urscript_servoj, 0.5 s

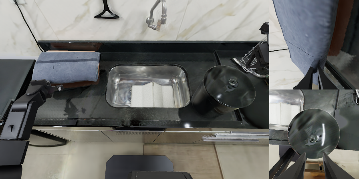R joints -117 65 113 -96 -101 -24 79, 458 -390 527, 20 2 -98, 10 -100 0, 33. L joints 17 -50 -10 80 -38 -35 -11, 510 531 291, 82 22 -53, -53 -3 -85, 9. Camera 132 35 931, 47 2 -88, 2 -100 -1
servoj([-2.0446, 1.1324, 1.9738, -1.6768, -1.7582, -0.4176, 1.3803]) # right
rq_move(172) # right
servoj([0.2934, -0.8794, -0.1664, 1.3913, -0.6666, -0.6145, -0.1937]) # left
rq_move(232) # left

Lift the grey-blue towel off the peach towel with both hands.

rq_move(173) # right
servoj([0.2220, -0.8882, -0.1237, 1.5035, -0.6201, -0.6473, -0.2483]) # left
rq_move(255) # left
